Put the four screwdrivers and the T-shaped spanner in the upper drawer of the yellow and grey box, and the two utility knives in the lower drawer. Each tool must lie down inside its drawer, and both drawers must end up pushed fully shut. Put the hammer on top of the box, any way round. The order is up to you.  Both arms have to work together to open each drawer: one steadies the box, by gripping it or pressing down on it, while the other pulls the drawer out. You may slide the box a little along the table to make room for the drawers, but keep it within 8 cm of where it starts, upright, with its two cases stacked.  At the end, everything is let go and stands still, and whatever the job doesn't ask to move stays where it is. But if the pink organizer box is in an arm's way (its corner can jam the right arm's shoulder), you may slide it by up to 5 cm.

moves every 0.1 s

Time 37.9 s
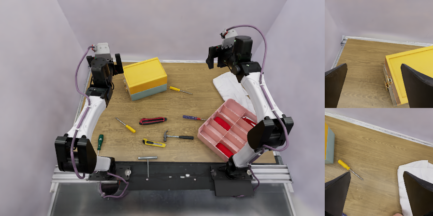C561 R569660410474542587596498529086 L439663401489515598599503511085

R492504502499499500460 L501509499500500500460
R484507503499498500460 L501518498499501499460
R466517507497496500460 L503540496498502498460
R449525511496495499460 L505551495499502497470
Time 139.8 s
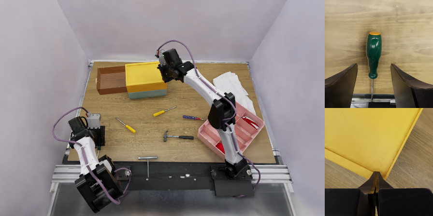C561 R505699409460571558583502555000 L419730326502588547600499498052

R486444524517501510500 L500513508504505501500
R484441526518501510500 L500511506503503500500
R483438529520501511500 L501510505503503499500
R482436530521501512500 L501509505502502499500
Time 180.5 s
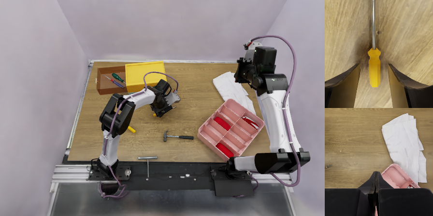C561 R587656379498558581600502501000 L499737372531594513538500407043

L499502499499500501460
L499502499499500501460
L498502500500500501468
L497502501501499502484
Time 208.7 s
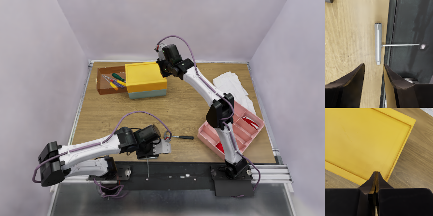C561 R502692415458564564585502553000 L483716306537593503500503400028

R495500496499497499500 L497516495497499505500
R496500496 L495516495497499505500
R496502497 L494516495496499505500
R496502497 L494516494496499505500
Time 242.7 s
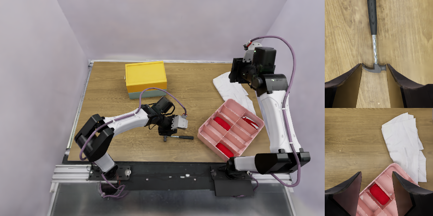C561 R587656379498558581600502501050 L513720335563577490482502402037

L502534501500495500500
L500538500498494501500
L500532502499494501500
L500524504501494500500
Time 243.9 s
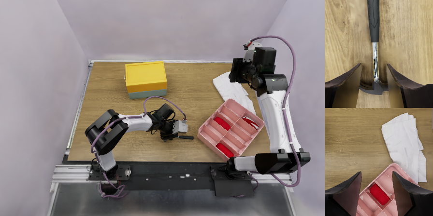C561 R587656379498558581600502501050 L516735335565576491485501401037

L493510501501496503500
L493509500501496503500
L492509501500496504500
L491509501500496504500
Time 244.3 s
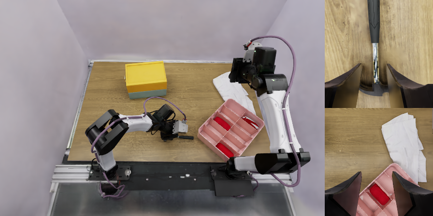C561 R587656379498558581600502501050 L516736335565576492486501401037

L492508500500496504500
L494506500500497503500
L497504501
L497503500
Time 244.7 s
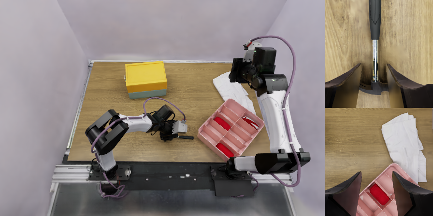C561 R587656379498558581600502501050 L515737335564577493489501401037

L497503500
L497503500
L497503499
L497503499
L497503499
L497503499
L497503499
L497503499
L497503499500501501463
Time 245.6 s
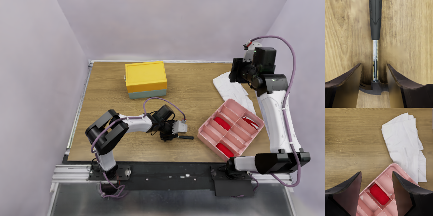C561 R587656379498558581600502501050 L515737335564577493489500401032

L497503499500501501463
L497503500501501501474
L497503501501500501493
L497503501501500501493
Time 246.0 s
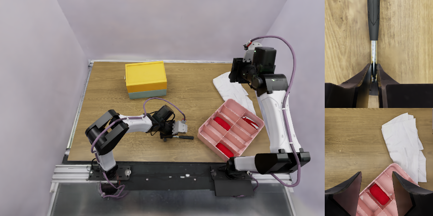C561 R587656379498558581600502501050 L515737335564576493489500401008

L497503501501500501493
L497497501
L496491501
L496472501
L496454500
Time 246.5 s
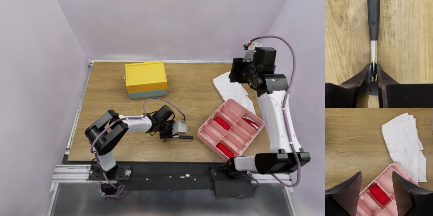C561 R587656379498558581600502501050 L514736334563578493490500401008

L496432501
L502413505
L502406517502499494493
L495409526502497494493
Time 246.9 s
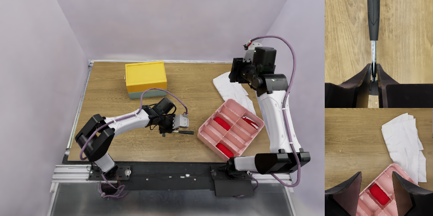C561 R587656379498558581600502501050 L513718337561579496491502400008

L483423537501493495493
L476434545501490496493
L474438549501489494493
L476439550502490493493
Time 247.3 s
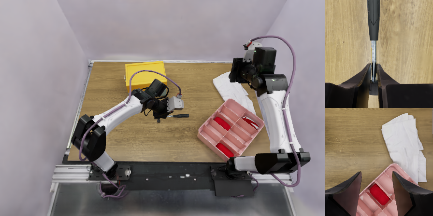C561 R587656379498558581600502501050 L504702352560579507505504400008

L478439551502491493493
L480443551502492493493
L481445550501492492493
L480445548501492492493
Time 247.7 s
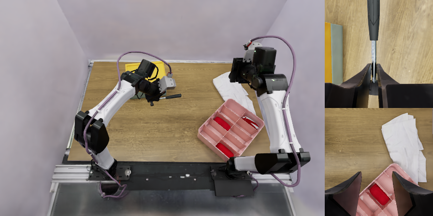C561 R587656379498558581600502501050 L495690370559579518519508402008

L480444548501492491493
L481444549502491491493
L479451550502490490493
L478458552502488490493
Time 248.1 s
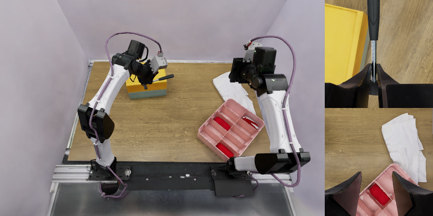C561 R587656379498558581600502501050 L487679388557576530533512406008

L476471553502489490493
L476480556502490490493
L477492555502490491493
L478499555502491490493
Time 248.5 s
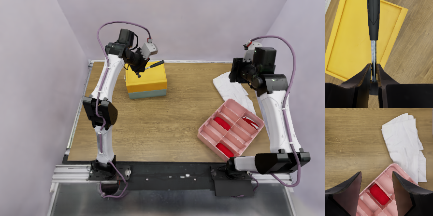C561 R587656379498558581600502501050 L477680407554575538546513412008

L485499542503493490493
L491494531504495490493
L499483517505498491493
L505472511507500491493
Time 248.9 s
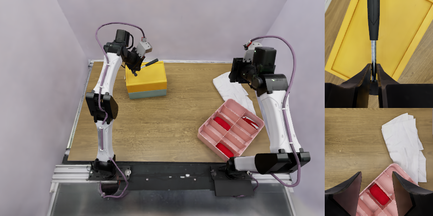C561 R587656379498558581600502501050 L471687414551576540552509415008

L507470508508501491493
L507471506507501491493
L507473505506501492493
L507473504506502492493
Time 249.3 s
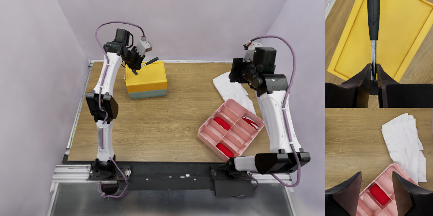C561 R587656379498558581600502501050 L472685415552575541552510416008

L506474503506502492493
L505480502504502493493
L503489500502501496493
L502491499
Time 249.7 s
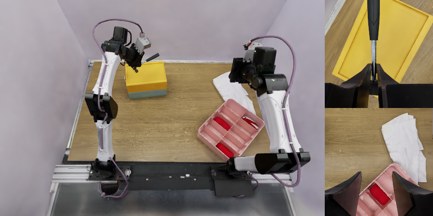C561 R587656379498558581600502501050 L473682416557570543552510415008

L502493499
L501494499
L500495499
L500497499
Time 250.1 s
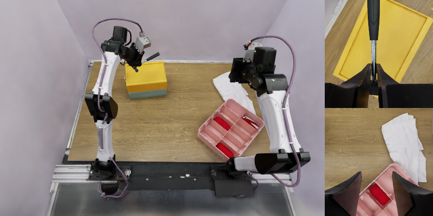C561 R587656379498558581600502501050 L473681417557569544552510415008

L500498499
L500498499
L500498499
L500498499
L499499499
hold
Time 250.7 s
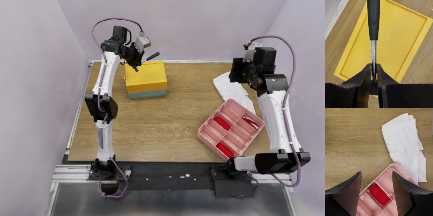C561 R587656379498558581600502501050 L473680417557569544552511415008

L498500499
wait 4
L499514499497500501493
L499527499494500502493
L499538499492500503493
L500542501492500503493
L500540504493500503493
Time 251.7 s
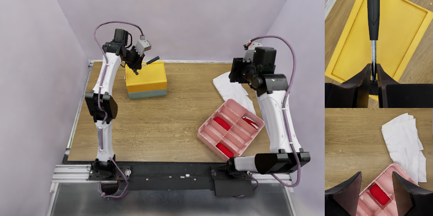C561 R587656379498558581600502501050 L473686415556573539552506415008

L499532505495500503493
L499530506496500502493
L499534506495500503493
L499537506494500503493
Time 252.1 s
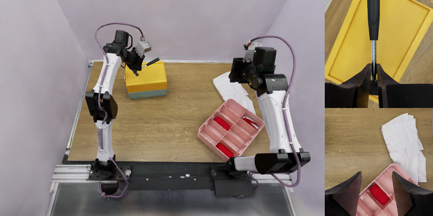C561 R587656379498558581600502501050 L472688415556573539552505415008

L499537505494500503493
L500539505493500503493
L500542505493500503493
L500544505492500503493
